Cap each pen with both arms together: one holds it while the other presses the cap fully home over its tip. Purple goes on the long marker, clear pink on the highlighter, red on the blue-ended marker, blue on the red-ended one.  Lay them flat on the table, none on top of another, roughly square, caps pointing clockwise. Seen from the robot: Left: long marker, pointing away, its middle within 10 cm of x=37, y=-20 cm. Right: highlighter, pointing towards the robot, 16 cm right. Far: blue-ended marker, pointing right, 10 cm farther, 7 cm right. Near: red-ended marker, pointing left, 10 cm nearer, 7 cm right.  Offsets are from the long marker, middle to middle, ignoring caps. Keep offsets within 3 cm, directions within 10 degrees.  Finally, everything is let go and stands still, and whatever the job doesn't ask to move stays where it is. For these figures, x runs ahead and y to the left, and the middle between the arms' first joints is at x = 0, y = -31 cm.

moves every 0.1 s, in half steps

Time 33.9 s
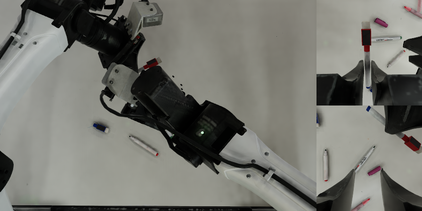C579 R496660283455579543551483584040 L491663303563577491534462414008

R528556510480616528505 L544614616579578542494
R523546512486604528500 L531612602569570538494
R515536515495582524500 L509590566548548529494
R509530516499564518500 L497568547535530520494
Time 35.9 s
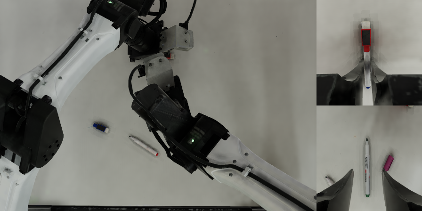C579 R501671285474577559592500540043 L496685319546589501502500400008

R499510498500500500488
R497522499500500500488
R497540497500500500485
R498556494499500498493
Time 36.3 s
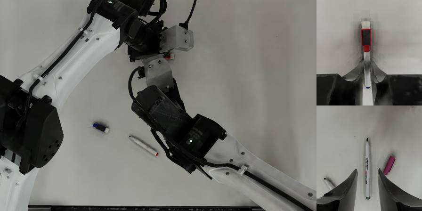C579 R500675285475577559592500540028 L496685319546589501502500400008

R498556496500500500495
R496548500
R493536505
R492530506
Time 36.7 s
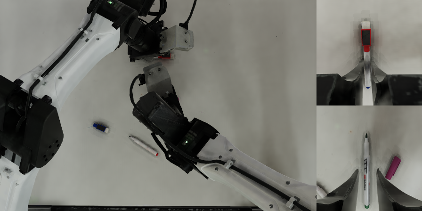C579 R501683284475578558591499541025 L496685319546589501502500400008

R493526505
R495522504
R495514504
R496508502
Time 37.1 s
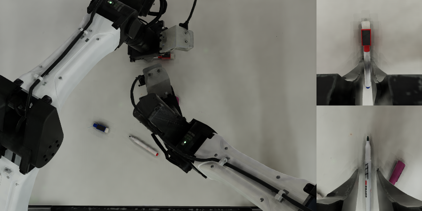C579 R500686285474576559591500541025 L496685319546589501502500400008

R500510500 L499498498500500500518
R503510497 L499498498500500500518
R505510496 L499498498500500500516
R505510496
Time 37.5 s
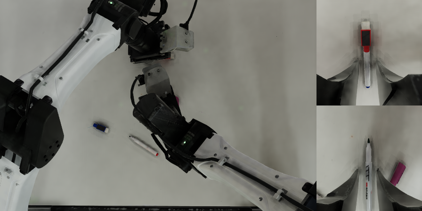C579 R499686285474576560591500540025 L497685319545589501502500400025

R504510494
R506510493
R504510494
R506510493 L500484500
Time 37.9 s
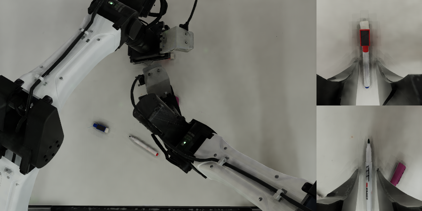C579 R499686285473575560592500540025 L496686318545589500502500400025

R506508493 L500472500
R506510493495500498474 L501444502
R506510493495500498474 L501420502
R504508494495498498484 L503410507
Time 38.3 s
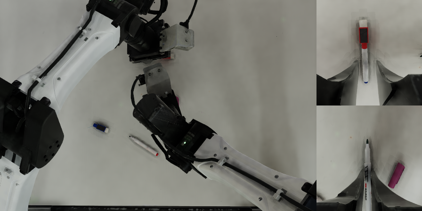C579 R500686285474575561592500540009 L496682318545589500502499400025

R503508492495498498492 L502418504
R503502492495498498492 L498444494498496501500
R503494492495498498492 L499460492496494502500
R504468489493498499492 L506470480492474508505
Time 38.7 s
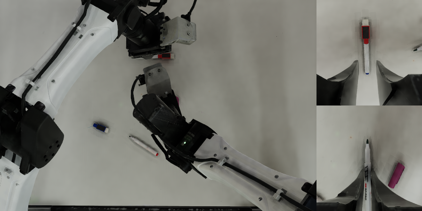C579 R500686285474575561592500540009 L496676318544590500502498400025

R508442488493498499492 L516474471488456514505
R527412467488492503492 L528474453485426522509
R541384449487488510492 L537470438485404526505
R561352425486480523492 L539466433491382526509
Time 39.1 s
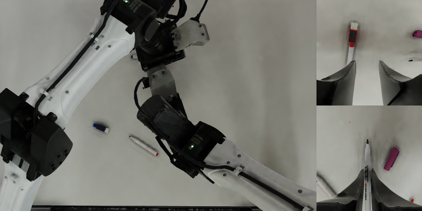C579 R504678279473579555591502542009 L501676310533594503530493405035

R585344404485476531492 L533462431497368523505
R607354384483470531492 L528462433507358517508
R610364372482464529492 L527464442517354508505
R601382371483462527492 L529470451525356498505
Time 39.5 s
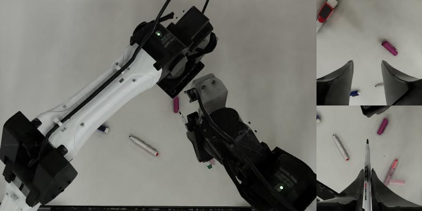C579 R519654266455574549585520548009 L506674295513598516577500437043

R595396372484460524492 L536470458535360489500
R568432394486464517492 L534474477537380484500
R543456418488470512492 L532476493538400481500
R513470449492474508492 L523490512531428482500
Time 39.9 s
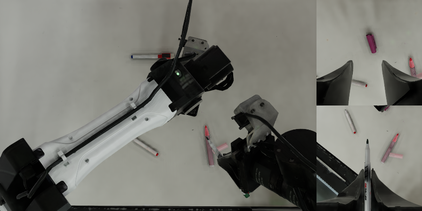C579 R531646253444573540579531554009 L511673286502595531598504481044

R501472471499480507492 L512500523525450487500
R494468487505486507492 L506500530519468489500
R494464496508488508492 L506496528517480493500
R493462499510490509492 L503490527515486494500
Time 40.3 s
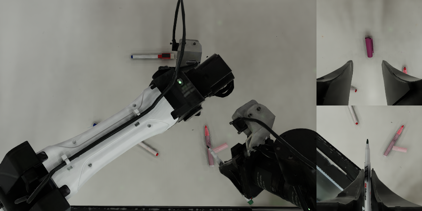C579 R532647250444575534577532555009 L512675286500593536600502495044

R492462501510490509492 L502488525513490494500
R493464503510494509492 L501486523511492495500
R494472502509496507492 L501484522511492495500
R498486501506498504492 L501484522512492497500
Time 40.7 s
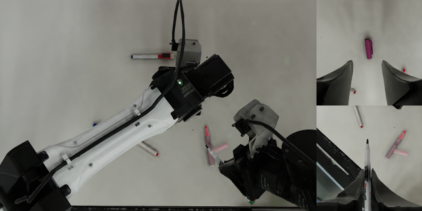C579 R531643250440572535574533559009 L512676286500593536600501495044

R500496500 L501484522512492497500
L502482519509494496500
L501484513507496497500
L501488508
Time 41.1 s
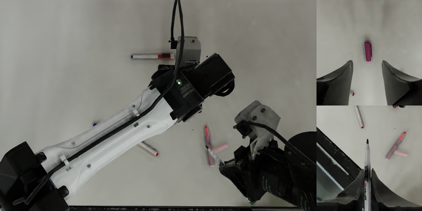C579 R531642250439571535573533560009 L513674288501592540600500498044

L500492504
L501500502
L500504500
L499504498
L499504498
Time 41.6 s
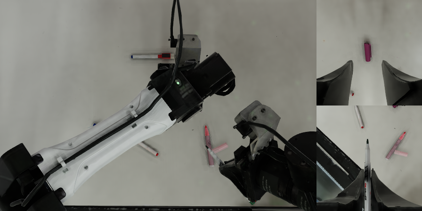C579 R531642250439571535573533560009 L513673289501591541600500498044

L499512498498496501489
L498522496498494501489
L498536494498490501487
L497550493499490503494
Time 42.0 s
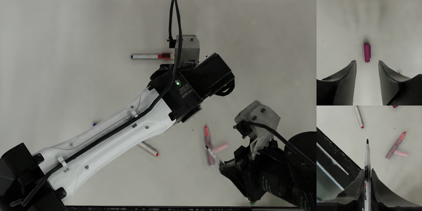C579 R531642250439571535573533560009 L513674289501591541600499501031

L497558493497492503500
L501560497499494503500
L502562499
L500568500
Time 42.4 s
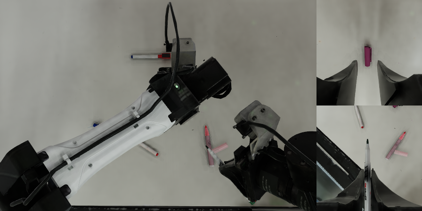C579 R531642250439571535573533560009 L512678289500591542600497505029

L498568496496500506500
L498566496496500506500
L498560494494500507500
L495556493494500507500
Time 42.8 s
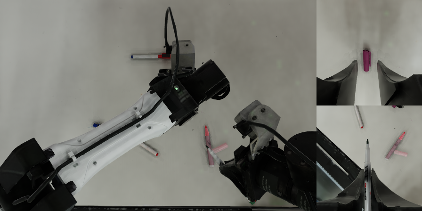C579 R531642250440571535573532560009 L513681289501590543600497505029

L495550493494500507500
L492546492494500507500
L492546492495500509500
L492544491493502509500
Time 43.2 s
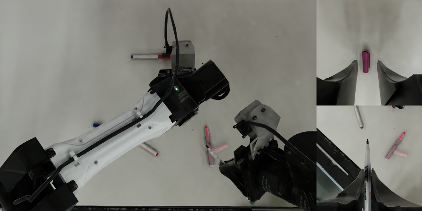C579 R531642250440571536573532560009 L513682289501590543600496505029

L492544491493502509472
L492540491494502507472
L494528492496500506483
L495522493495502504493
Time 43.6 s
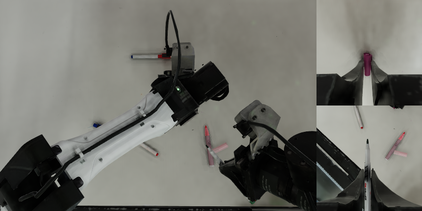C579 R531642251440571536573532560009 L513684289500591542600498505009

L495520493495502504493
L495520493495500504493
L495522493
L495522493
L495512493
L495504493
L493480494497500503493
L493454494498500501493
R491506508 L478438499504488485493
R479512518 L466422508512478468493
R446532547 L445406519526462439493
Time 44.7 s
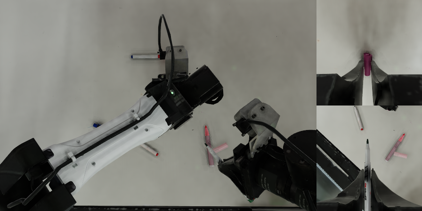C579 R529643252439571536573533559009 L508683286499591542599497509009

R418550573 L438388538539448413493
R391562595 L442380558551440391493
R379560609 L457374571557440379493
R385540611509502507492 L471376574559446374493
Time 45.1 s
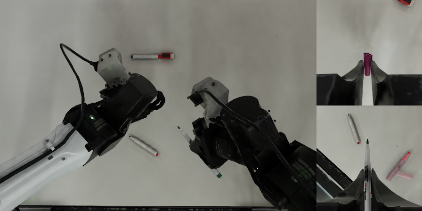C579 R516658263444578529575533558009 L490675289516578560584457534008

R390510609516502513492 L473376573559452374493
R412474593520502515492 L491380559554464389493
R431458571520502515492 L505380546550476404493
R457456542516500513492 L532386528541490430493
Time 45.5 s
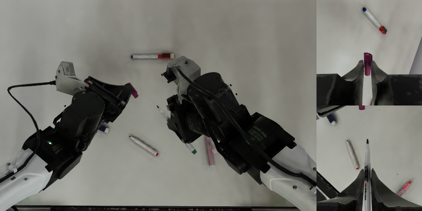C579 R506662274443575532575533557009 L483670294528556578550422538008

R470462526510500509492 L540398513532498449493
R479470518507498506492 L537414506524502466493
R481474512506498504492 L531430502518502477493
R483474512506498504492 L523446499515504485493
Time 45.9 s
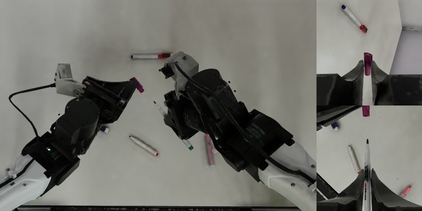C579 R505661276442574534575533558009 L486663295533546582538414533008

R484474509506498504492 L516454502512502488493
R484474509506498504492 L512456503510502489493
R486478508506498504492 L510458502511502491493
R493488503 L510458502511502491493
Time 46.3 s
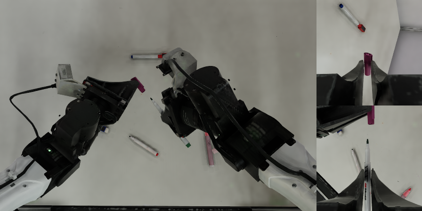C579 R503658277440572535574533559009 L487662295534545583537413532008

L510462502509502492493
L510474502508502494493
L505490502
hold
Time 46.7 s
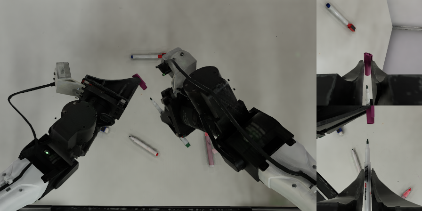C579 R503658277440572535574533559009 L488657295536540584534410528008

hold
L500506500
L499506498
L499506498
L499506494
L500506489498502501493
L503506481498504501493
L503506477498506501493
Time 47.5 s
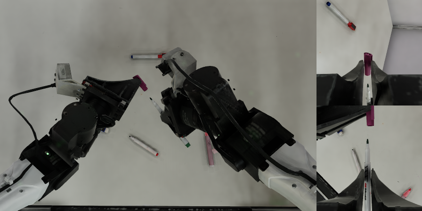C579 R503658277440572535574533559009 L488658294537540584534410528008

L504502479
L503494481
L503494488
L500494491
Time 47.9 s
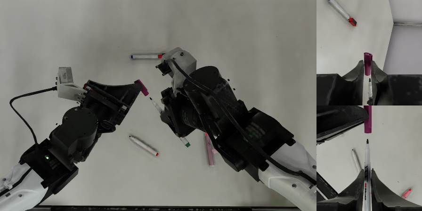C579 R503658277440572535574533559009 L489658292538540583535410527008

L499498494
L498498496
L498498496
L498498496
L498498496
hold
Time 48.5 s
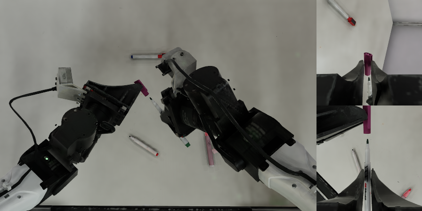C579 R503658277440572535574533559009 L489658291538540583534410527008

hold
L499504498
L499504498
L499504498
L499504498
L499504498
L503504497498502501493
L506504493
L511502491498506501493
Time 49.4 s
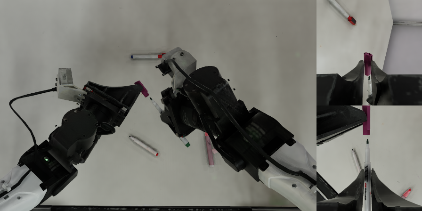C579 R503658277440572535574533559009 L489658291539540583535410527008

L516502487500508500493
L518500481
L522500475500502500494
L525498472
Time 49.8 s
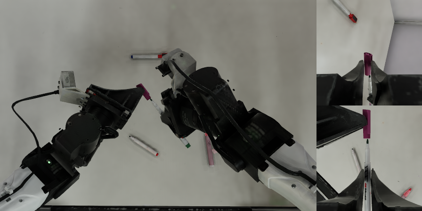C579 R503658276440572535574533559009 L490659289537541583536411527008

L530496468
R496494506 L531494467498506496494
R495494509 L535494465499508494494
R494494511 L539494464499510492494
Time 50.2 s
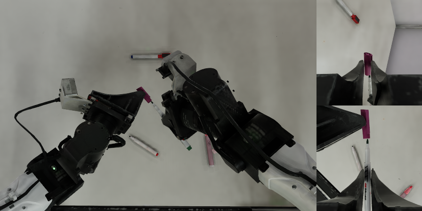C579 R503659275441573533574533559009 L490659288532540586537411528008

R494492511 L542492462499512492494
R483470536516504511492 L559494446493528490494
R470448557528506519492 L579496431490542487494
R459418581541508528492 L596496410485556485494
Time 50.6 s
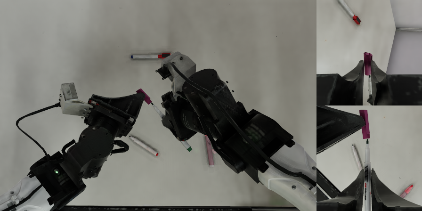C579 R503659274441574532574533559009 L490659287529540587536411529008

R446390602555510535492 L614496392481570482494
R437358621565514544492 L630498367478582479494
R428328640578516554492 L646498343474596476494
R430328639578516554492 L645498346474594476494
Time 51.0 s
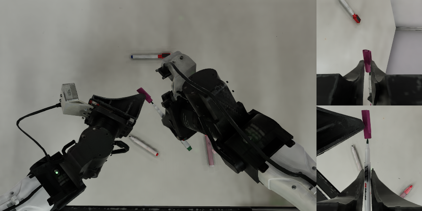C579 R501655279438568539573532561009 L496660281540542581537411528003

R429328638577514552492 L643498347475594478495
R480434546525506517492 L537492460492528491500
R517538475481498486492 L466490556506478499500
R500500500500500500492 L500500500500500500500
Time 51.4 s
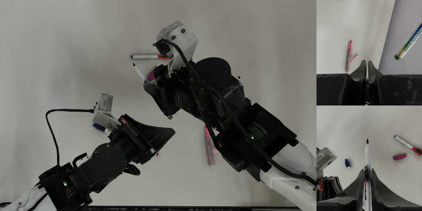C579 R495642290431549554571529565009 L507660269560545566538411525000

R500500500500500500492 L500500500500500500500
R496490506 L510500487497506499500
L503500497
R502504499
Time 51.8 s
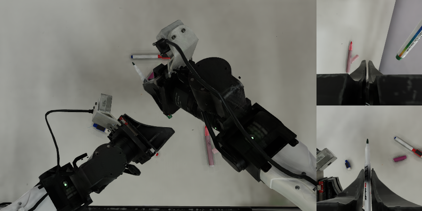C579 R494641290430547554570529565009 L507660268561545566539411525000

R504506498
R504506498
R504506498
R503506497
R503506497
R516510502496496491492 L502498504502502504514
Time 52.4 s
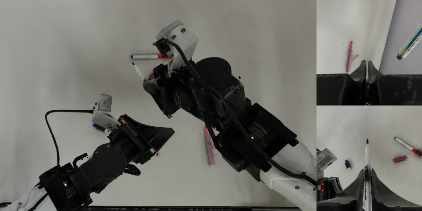C579 R494641290430547554570529565009 L507660268561545565539411525000

R530514504495492483492 L500498509502504506506
R574526516486476467492 L497502528509510525509
R607530526478462455492 L495502548516518541500
R627534532471448458492 L493504579525530568516
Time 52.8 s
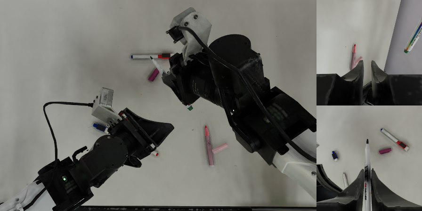C579 R506642296435557550571522567009 L506659272559549565547414521011

R633556516463440464492 L489518594527544588513
R603566486459442476492 L479546598525556607520
R570558465463448490492 L469564594519566618512
R525530457474460500492 L463572586512576619518
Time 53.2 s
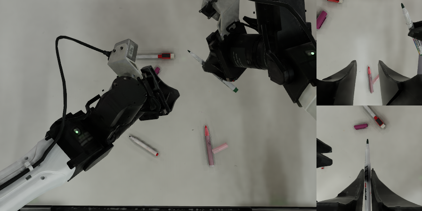C579 R525650302437572529561523576009 L507658290549562562580440497033

R498508460485470505492 L460572583507582617510
R488496472490480507492 L455568578500584607510
R486494482492486506492 L453564573495584598500
R486494488492490508492 L453560553489574581500
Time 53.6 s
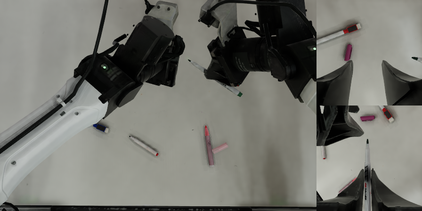C579 R525650299435573522555525580009 L505663307536579550592481465044

R486496488492492506492 L458558534487562565500
R490500491493494505492 L461558506487544545500
R494504492493496503492 L472556495489530531500
R498502494 L479546492491518519500
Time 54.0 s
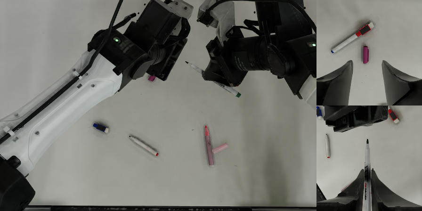C579 R524650297433572518552528580009 L501668309528587541585497448044

L488538498494512511500
L491534500495508509500
L492530501494506507500
L492530501496504506500
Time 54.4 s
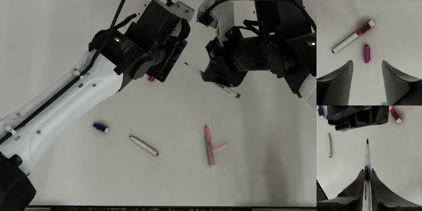C579 R524650297433572517552529580009 L501669309528587540584499445044

L494530501496504506500
L494530501496502506500
L494528501495502504500
L494520501
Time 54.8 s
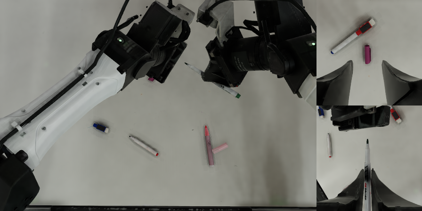C579 R524650297433572517552529580009 L500672309526589538583500444044

L496508502
hold
hold
hold
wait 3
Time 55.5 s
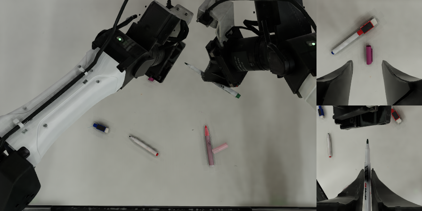C579 R524650297433572517552529580009 L500673309526589538583500444044

L500506496500500500489
L499514492502498499489
L497526488502498499487
L502530488504496498494
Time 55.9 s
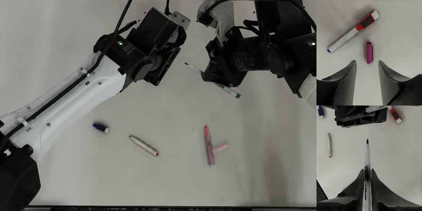C579 R524650297433572517552529580009 L498677307524590536583500444033

L506522499507496495500
L512518508510496493500
L514516513510496493500
L514518513510496493500
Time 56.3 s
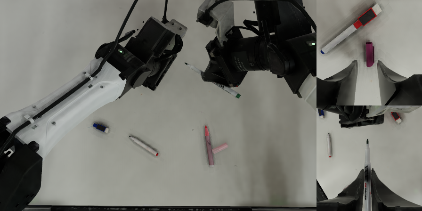C579 R524650297433572517552529580009 L497683306524590536583500444029

L514516513508496494500
L511520510507496497500
L510516509506496498500
L509514507
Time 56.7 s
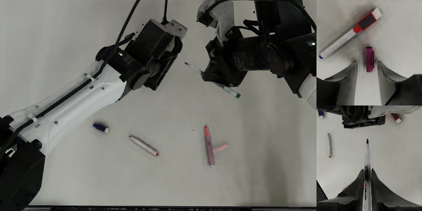C579 R524650297433572517552529580009 L498685307526589538583500444029

L509510505
L508508503
L505508502
L505508502
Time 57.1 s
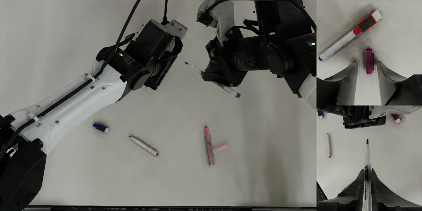C579 R524650297433572518552529580009 L498685307526589538583499444029

L504506500500496500472
L504504500500498500472
L503502501501498502482
L502502499501500502489
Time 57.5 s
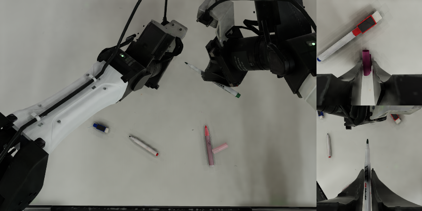C579 R524650297433572518552529580009 L498686307526589539584499446012

L502502499501500502489
L503500501500500500489
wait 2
L502494499
L502488499
L502464499
L500442500
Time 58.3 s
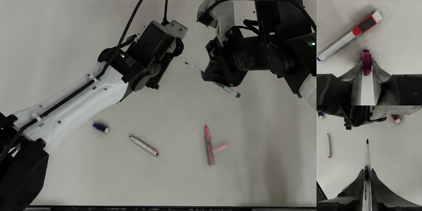C579 R524650297433572518552529580009 L498686307525589539584500446012

L498430501502508499490
L496422502507514497490
L486426502515530495490
L477422501525546491490
